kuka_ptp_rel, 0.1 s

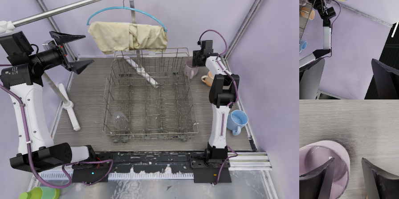R joints -2 139 120 -26 3 -3, 618 -335 68, 70 -7 -71, -4 -100 6, 50. L joints 16 77 99 -46 59 -85, 323 233 469, 70 -68 -21, 35 7 94, 89. Camera -112 -6 856, 50 1 -87, -1 -100 -1

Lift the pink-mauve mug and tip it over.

R: PTP_REL {A1 -0.02, A2 0.31, A3 0.73, A4 -0.68, A5 -0.04, A6 0.00}
R: GRIP(9.9)
